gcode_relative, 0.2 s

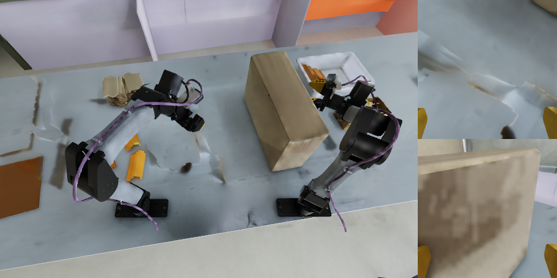R 416 -348 205, 57 82 -6, 82 -57 -3, 93. L 295 116 207, 34 -43 -84, -71 -70 7, 93. Camera -189 40 879, 50 1 -87, 0 -100 -1

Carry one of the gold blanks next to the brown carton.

T1 G91 G1 X0.0 Y0.0 Z0.0 A0.0 B0.0 C0.0 S93.0
T2 G91 G1 X-7.8 Y16.6 Z-10.8 A1.7 B1.5 C2.0 S93.0
